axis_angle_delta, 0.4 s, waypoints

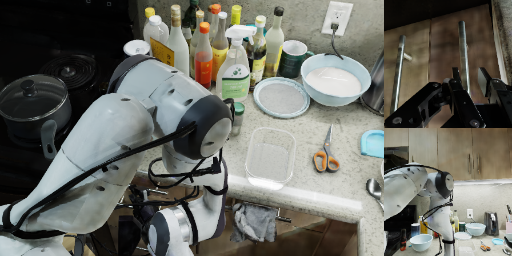R 335 236 -78, 26 93 -26, 31 18 93, 30. Camera -2 -335 899, 49 47 -74, 70 -72 0

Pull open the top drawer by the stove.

position: 2.3 1.4 -1.1; rotation: 0.30 -0.81 -0.50 5.6; gripper: 3.0
